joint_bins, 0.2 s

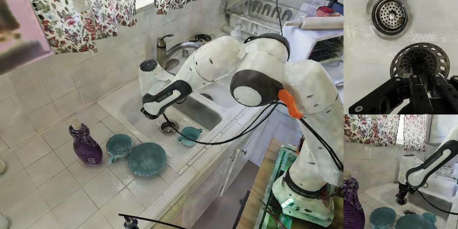R joints 15 39 -19 -100 3 147 9, 702 -43 -55, 14 -17 -97, 17 97 -15, 11. Camera 206 568 761, 36 -58 -73, -85 -52 0

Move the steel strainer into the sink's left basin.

128 141 131 137 129 131 133 0
